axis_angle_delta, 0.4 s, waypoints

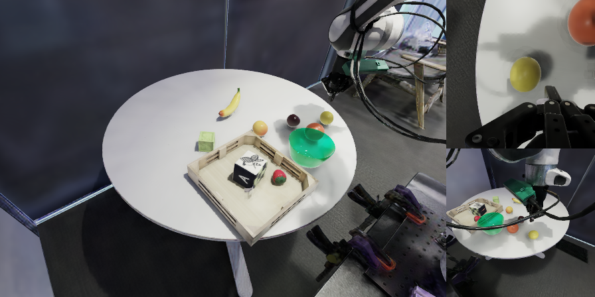R 560 -302 131, 0 0 -100, 50 87 0, 0. Camera 234 499 593, 55 -45 -70, -62 -79 3

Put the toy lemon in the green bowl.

position: -0.4 -1.9 -1.1; gripper: 4.3
